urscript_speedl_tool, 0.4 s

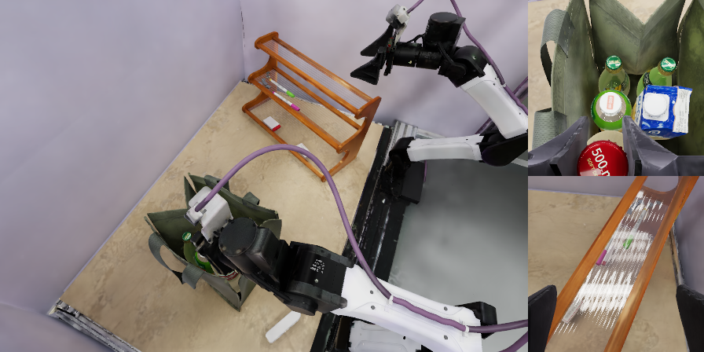R 274 476 719, -88 17 45, 43 -11 89, 90. L -111 532 206, -73 43 53, 58 -1 81, 25. Camera 874, 0 83 56, 100 0 0

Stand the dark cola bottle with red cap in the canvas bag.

speedl(in_tool([0.000, 0.000, 0.000, 0.00, 0.00, 0.00]), a=5) # right
rq_move(0) # right
speedl(in_tool([-0.090, -0.001, 0.040, 0.00, 0.00, 0.01]), a=5) # left
rq_move(255) # left
